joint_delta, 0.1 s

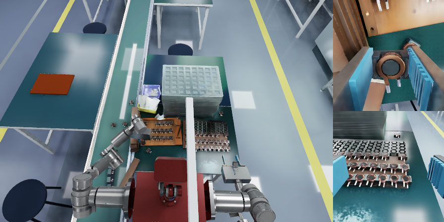R joints 47 -93 80 124 -34 -12 -154, 288 -382 176, 94 2 -34, 2 -100 1, 74. L joints -127 -95 137 -87 -29 114 -49, 405 186 104, -4 -4 -100, -12 -99 5, 31. Camera -107 18 1342, 53 1 -85, 3 -100 1

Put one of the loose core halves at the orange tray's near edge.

R501503503499503501502500 L486477541619520405438488
